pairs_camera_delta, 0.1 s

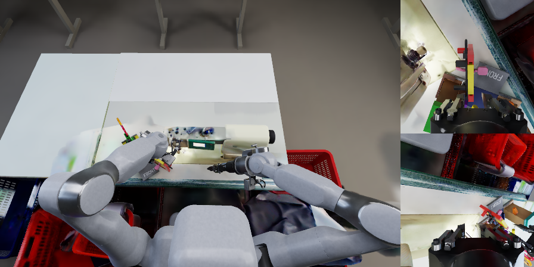R 48 162 991, -60 18 78, -79 3 -61, 21. L -232 121 1072, -22 27 94, -54 77 -34, 31. Camera 1171, -2 -44 -90

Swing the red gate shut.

R: position x=+0 y=+0 z=+0 rotation rx=+0.0 ry=+0.0 rz=-0.1 grip=+1 | L: position x=+7 y=+1 z=+7 rotation rx=-1.1 ry=+0.0 rz=-0.9 grip=+1
